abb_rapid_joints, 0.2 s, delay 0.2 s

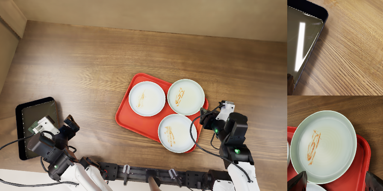R joints -1 53 24 -13 -12 13, 286 -217 135, 74 20 -64, -1 -95 -31, 60. L joints 58 34 17 -27 23 0, 173 398 128, 70 35 -63, 62 -73 28, 93. Camera 74 51 924, 31 2 -95, 9 -100 1
T_ROB_R: MoveAbsJ [-0.9,53.1,24.2,-12.5,-12.1,13.2], vmax, fine, tool0;
T_ROB_R: g_MoveTo 60.2;
T_ROB_L: MoveAbsJ [57.6,33.8,17.4,-27.5,22.8,0.4], vmax, fine, tool0;
T_ROB_L: g_MoveTo 93.2;

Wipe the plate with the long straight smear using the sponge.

T_ROB_R: MoveAbsJ [-2.8,66.6,35.8,-20.4,-15.9,14.1], vmax, fine, tool0;
T_ROB_R: g_MoveTo 46.3;
T_ROB_L: MoveAbsJ [63.1,47.9,25.2,-26.6,15.3,6.0], vmax, fine, tool0;
